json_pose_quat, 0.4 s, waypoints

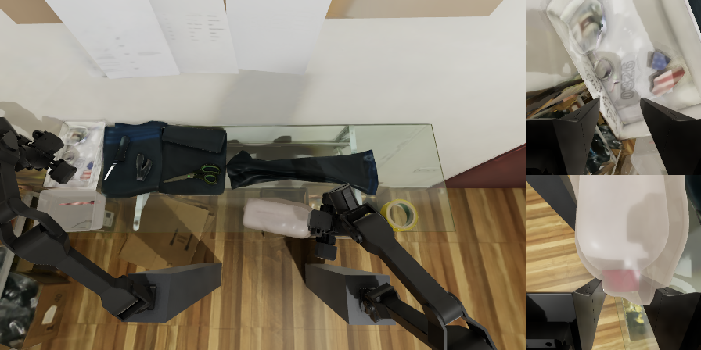R 218 -182 65, 8 42 -90, 98 -21 -1, 32. L 422 675 93, 23 25 -94, -49 -80 -33, 47. Camera 135 -37 861, 30 2 -95, 0 -100 -2
{"right": {"position": [0.218, -0.182, 0.065], "rotation": [0.143, -0.760, -0.612, -0.166], "gripper": 0.032}, "left": {"position": [0.422, 0.675, 0.093], "rotation": [0.154, -0.947, 0.272, -0.077], "gripper": 0.047}}

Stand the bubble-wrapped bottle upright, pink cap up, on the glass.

{"right": {"position": [0.261, -0.152, 0.216], "rotation": [0.160, -0.760, -0.599, -0.195], "gripper": 0.000}, "left": {"position": [0.422, 0.675, 0.092], "rotation": [0.155, -0.947, 0.272, -0.077], "gripper": 0.049}}
